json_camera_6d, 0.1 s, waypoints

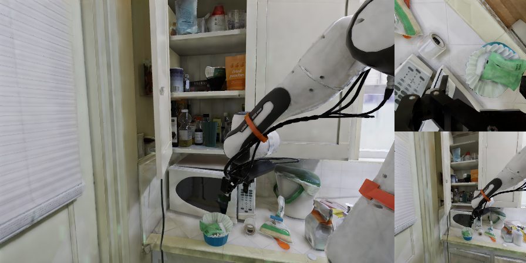R 159 261 768, -1 94 33, -86 17 -49, 85. Camera 561, 0 -99 -11
{"arm": {"position": [0.159, 0.261, 0.768], "rotation": [0.517, 0.283, -0.808, -0.856, 0.165, -0.490], "gripper": 0.085}}

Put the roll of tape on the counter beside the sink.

{"arm": {"position": [0.227, 0.308, 0.848], "rotation": [0.560, 0.277, -0.781, -0.821, 0.313, -0.477], "gripper": 0.085}}
